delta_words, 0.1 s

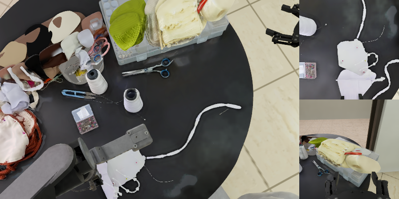R 312 696 413, -79 26 55, 57 -1 82, 70. L -136 817 71, -1 100 6, 47 6 -88, 30. Camera 943, 0 96 29, 100 0 0

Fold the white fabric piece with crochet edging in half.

L right 24 down 9 away 15 tipnear 4 cw 1 tipleft 11 close 3
